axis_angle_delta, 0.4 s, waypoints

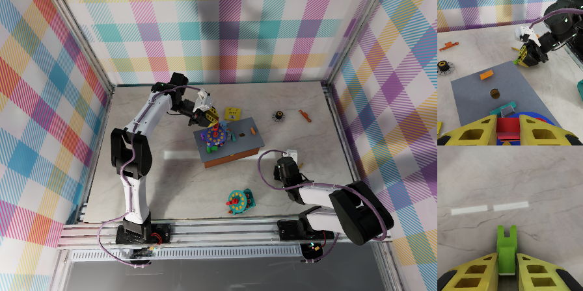R 266 -261 12, 74 -9 -67, -12 -99 0, 13. L 367 26 227, -18 -90 -41, -98 20 0, 16. Camera -162 21 959, 49 -1 -87, -2 -100 -1

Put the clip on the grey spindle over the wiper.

right rotation: -0.43 -0.15 -0.89 0.1; gripper: 0.0
left position: 0.1 -0.1 0.1; rotation: -0.56 -0.80 0.19 0.3; gripper: 0.0
